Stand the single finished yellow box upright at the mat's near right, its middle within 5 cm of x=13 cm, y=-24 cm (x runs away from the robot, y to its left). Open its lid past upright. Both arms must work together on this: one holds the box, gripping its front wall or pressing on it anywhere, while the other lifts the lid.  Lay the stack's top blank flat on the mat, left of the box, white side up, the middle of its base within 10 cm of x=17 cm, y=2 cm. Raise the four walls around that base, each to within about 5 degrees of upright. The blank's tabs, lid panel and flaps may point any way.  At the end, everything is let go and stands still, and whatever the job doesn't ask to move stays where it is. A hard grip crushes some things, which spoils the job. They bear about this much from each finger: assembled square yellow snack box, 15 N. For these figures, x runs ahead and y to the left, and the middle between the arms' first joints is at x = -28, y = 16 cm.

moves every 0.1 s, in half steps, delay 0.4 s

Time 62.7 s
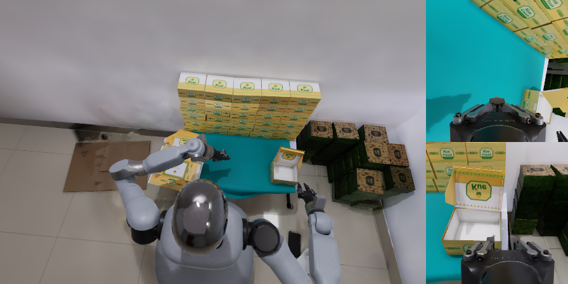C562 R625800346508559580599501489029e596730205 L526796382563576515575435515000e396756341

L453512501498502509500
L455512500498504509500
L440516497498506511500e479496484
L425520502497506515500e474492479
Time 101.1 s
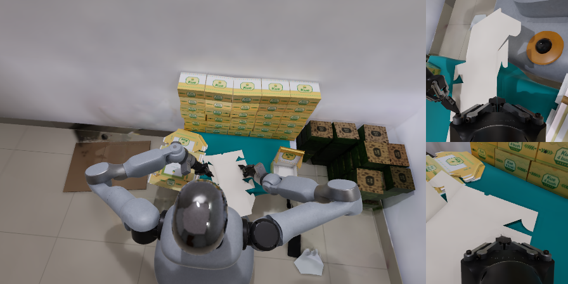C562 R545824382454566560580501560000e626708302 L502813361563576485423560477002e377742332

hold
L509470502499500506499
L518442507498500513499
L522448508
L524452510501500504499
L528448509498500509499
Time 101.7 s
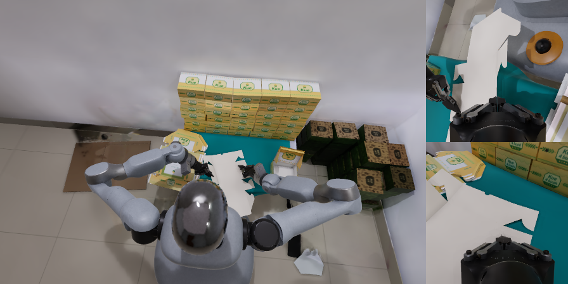C562 R545824382454566560580501560000e626708303 L502812361562577485422558476001e377741332

L533442514500500508499
Re496490511 L536446520499500506499e544498540
Re496490511 L543446520499500506499e551496545
L538458517
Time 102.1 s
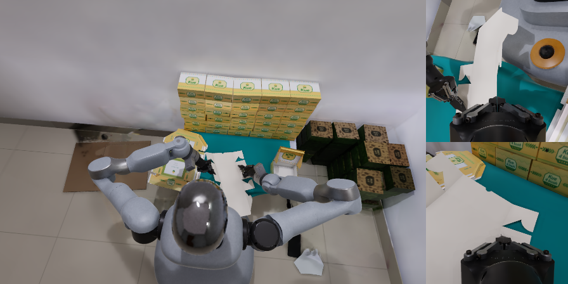C562 R545824382454566560580501560000e626708303 L506803362557580483419552475001e381739339

L529468515501500504499
L527476513499498506499
R529492505 L520482510
R557482510 L505494507
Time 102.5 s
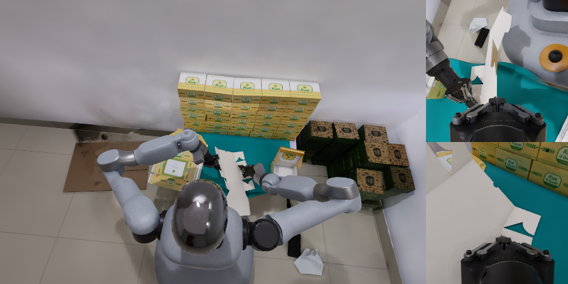C562 R545824382454566560580501560000e626707304 L513792364553583482416548475001e390737347

R568480516 L497502505e494480503
R568488518 L488510500e485480497
R572496515 L479518498
R574502514 L480520494
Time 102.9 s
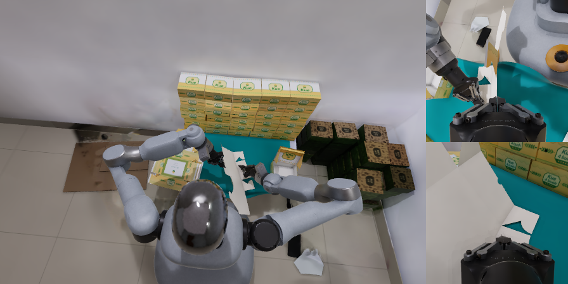C562 R546824382453566559579502561000e626707303 L518788365551584482415546475001e395735352

R543500510 L477534488500500498499
R515498505 L469552486501500496499
L470568483499500496499
L481568483499500496499
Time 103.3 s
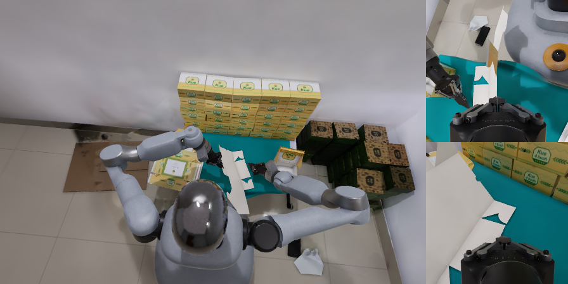C562 R561822385453566559579502561000e629705293 L515790365551584483415546474001e392733350

L490544488
L494536491500500498499
L501536496
L497542494498500498499e499528486
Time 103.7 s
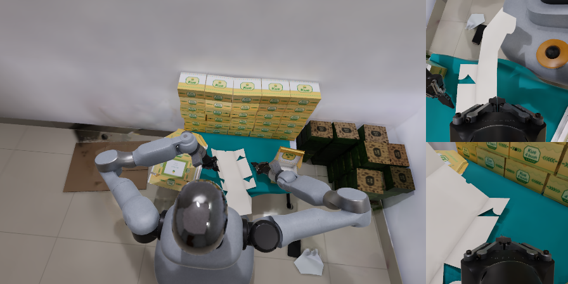C562 R565822386454566560580501560000e629705292 L510800363553583484416549475001e387737345

L498528498e500524488
L502520502499500496499
L504516501
L500518502
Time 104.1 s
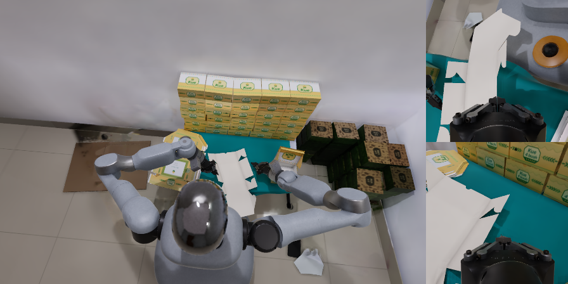C562 R565822386454566560580501560000e629705292 L509807362554582484417550475001e385739342

L500516502
L500514502502498498499
L500512500
L497512496
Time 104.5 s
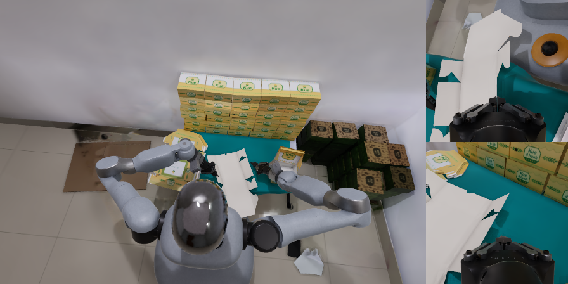C562 R565822385454566560580501560000e629705292 L509813362556581483418551475001e385743340

L502512498
L500510500
L500506500
hold
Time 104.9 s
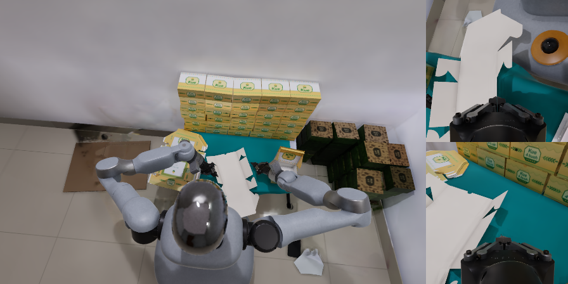C562 R565822385454566560580501560000e629705292 L509815362556581485418552475001e385744339

hold
hold
R485496497
R470490491
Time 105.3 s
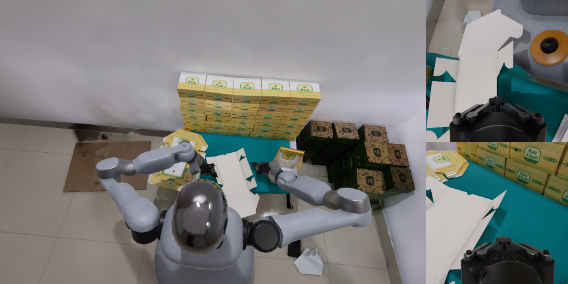C562 R565822385454566560580501560000e629705292 L509816361557581484418552475001e385745339

R461476489
R464464491
R468466494
R473476495
R479486496
R485490497
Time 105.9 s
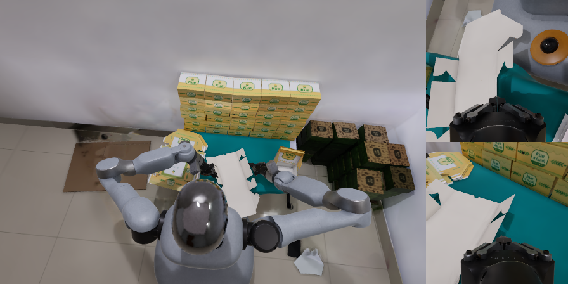C562 R560820384454566559580501560000e629704291 L509817362557581484418552475001e385745339

R491492498
R491494498
R492496500
R489498498
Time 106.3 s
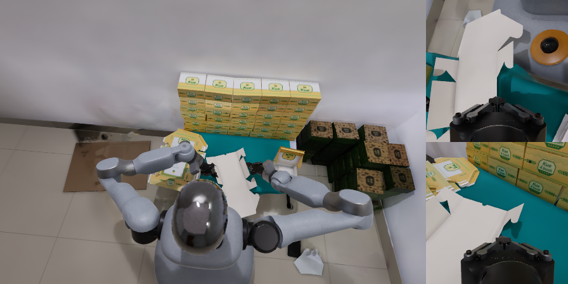C562 R554815382454566559580501561000e630704290 L509817362557581484418552475001e385745339

R489498498
R489500496
R493500497
R497502496
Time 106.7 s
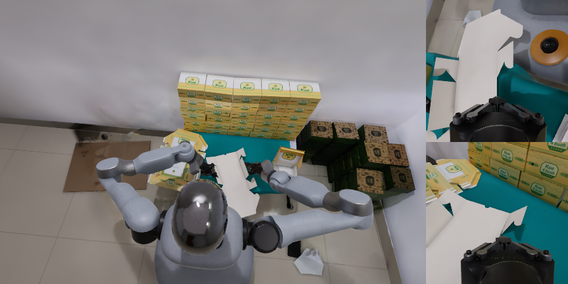C562 R552814382454566560580501560000e630703290 L509817362557581484418552475001e385745339

hold
hold
hold
hold
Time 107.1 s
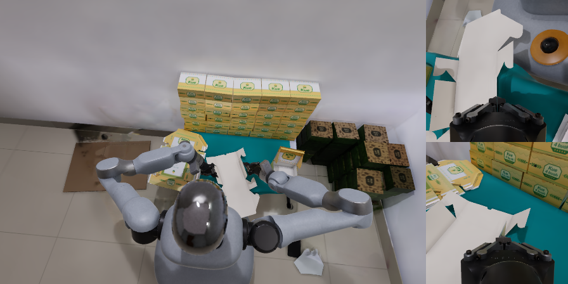C562 R550813382454566560580501561000e629703290 L509817362557581484418552475001e385745339

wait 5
R498500500
hold
R520484488
R545468477
R559458479
R537468491
R535478483509502504500 L501494504491500498499
R544486461512498508500 L499488506485500497499
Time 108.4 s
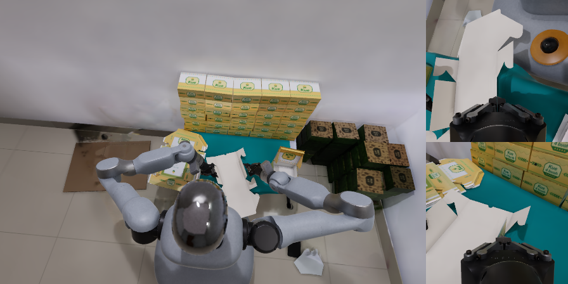C562 R553812379454566559579502561000e630704285 L509817362557581484418552475001e385745339

R556494451512502512500 L495488517485500497499
R559494456514504512500 L495486515485500495499
R558500454514504512500 L495488515485498497499
R560504450514504512500 L495488515485498497499
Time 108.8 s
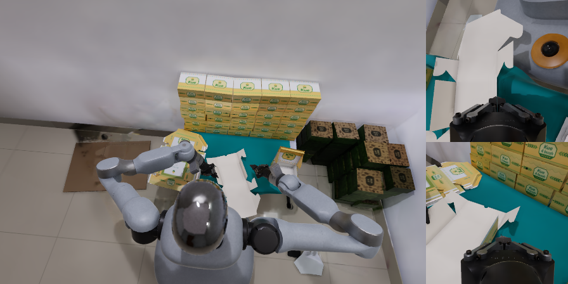C562 R561807374452564560579501562000e631710264 L509816361558579480419552473001e385745340

R544508465509504506500 L498492513491500498499
R540510462509504506500 L496494513491500498499
R537506450514500512500 L498488511485500495499
R550516440512502512500 L495490515483498497499
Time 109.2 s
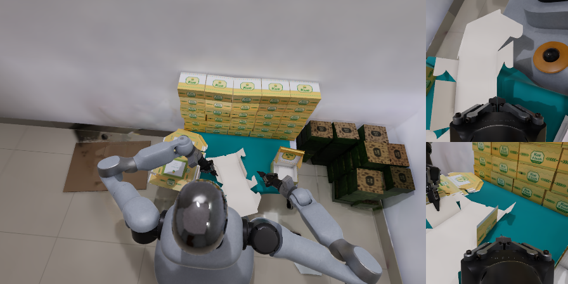C562 R570806364447552566578501562000e625720240 L508814362560575471421551467001e387744341

R536524434512504510500 L495492517483498497499
R521528429512504510500e462524448 L497490515485500495499
R510530427510502510500e460530451 L495494517485500497499e515516503
R500528435512502510500 L495494517483498497499e517518505
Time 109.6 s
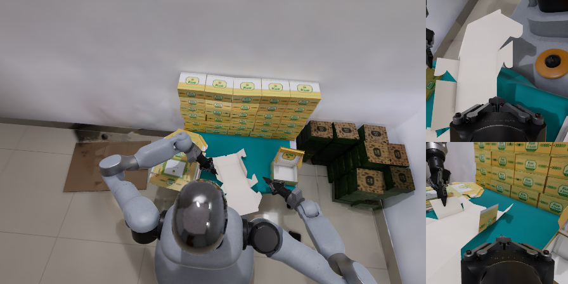C562 R577806355443542571579501562000e619723229 L508812364562570464422550462001e388745342

R486528438512500510500 L497492517482498493499
R480530439510500510500e444550454 L495494515485500495499
R463524454507502507500e431554448 L496498511492498500499
R446514474507504505500 L497500507
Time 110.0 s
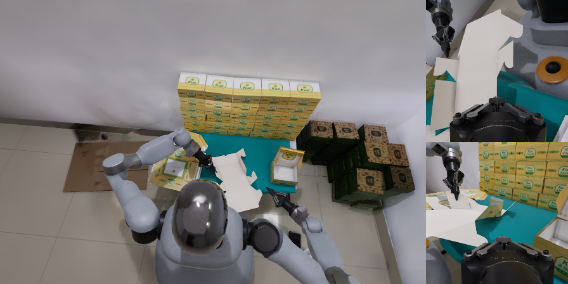C562 R580810342441530575579501561000e612727219 L508810366564563456423547456001e391746344

R433506480505500503500
R430504485505500503500e436538463
R427502490505500503500e423544462
R426500496505502505500
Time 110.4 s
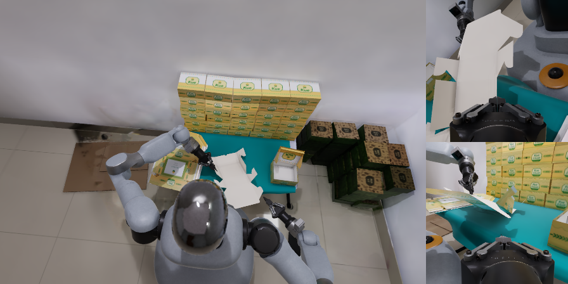C562 R574816330440522577579501561000e601735211 L507809368566557451425545452001e394748345

R455496500
R453494509
R440492517e448530485
R424486519e438536483
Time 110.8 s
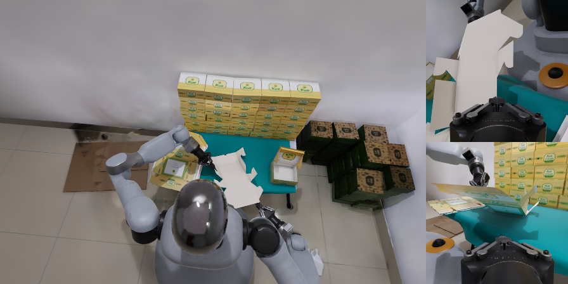C562 R560818327440520577579501561000e590741205 L507809368566557451425545452001e394748345

R454486517
R455486521
R442490527
R430482530
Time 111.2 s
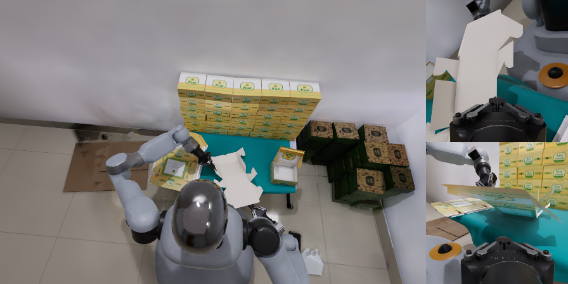C562 R549818328440519577579502561000e583745202 L507809368566557451425545451001e394748345

R440478538 Le501490506
R446476547 Le501490506
R451472554e479542518
R454470556e480544522
